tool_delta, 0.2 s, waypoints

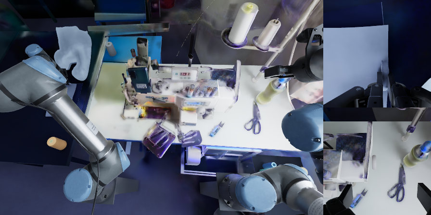R 378 481 338, 4 89 45, 100 -2 -6, 88. L -710 911 644, 0 100 0, 7 0 100, 9. Camera 929, -5 90 43, 100 6 0

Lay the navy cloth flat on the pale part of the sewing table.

L500500497500500500491
